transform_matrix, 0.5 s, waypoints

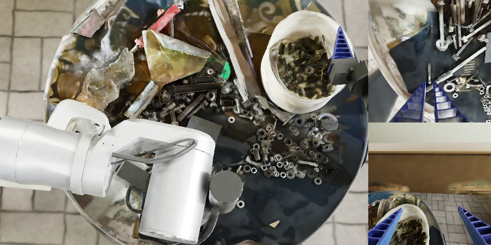R 536 -221 197, 94 15 -29, 15 -99 0, 103. L 256 36 44, 0 -1 -100, 89 -45 0, 15. Camera 186 36 879, 26 2 -97, 9 -100 0
right matrix: 0.289 0.154 0.945 0.536 0.048 -0.988 0.146 -0.221 0.956 0.003 -0.293 0.197; gripper: 0.103
left matrix: 0.449 0.894 -0.005 0.256 0.894 -0.449 -0.005 0.036 -0.007 -0.002 -1.000 0.044; gripper: 0.015

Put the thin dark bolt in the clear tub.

left matrix: 0.465 0.885 -0.001 0.255 0.885 -0.465 -0.006 0.033 -0.006 0.002 -1.000 0.017; gripper: 0.016
